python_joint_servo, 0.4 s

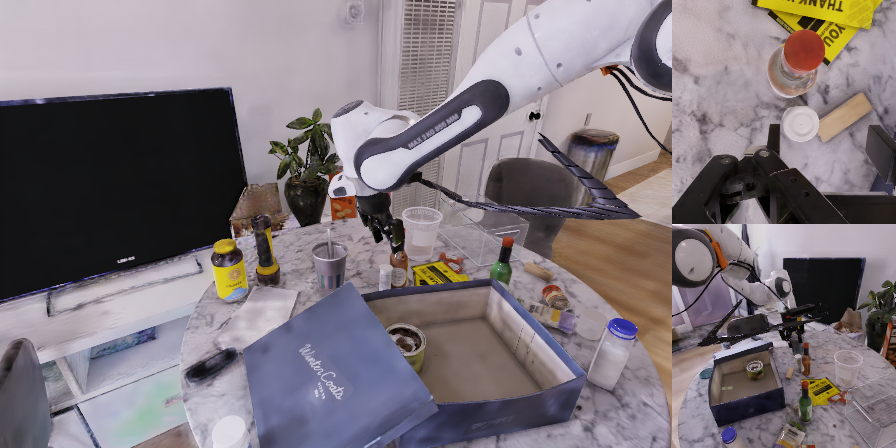R joints 1 50 8 -74 -25 115 -60, 714 10 159, -9 -30 -95, -98 22 3, 62. Camera 265 607 583, 65 -62 -44, -70 -72 -2
arm.servo_j([0.015, 0.875, 0.131, -1.287, -0.435, 2.007, -1.042])
arm.gripper.move(0.062)

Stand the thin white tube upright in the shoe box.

arm.servo_j([0.033, 0.913, 0.121, -1.253, -0.466, 2.028, -1.055])
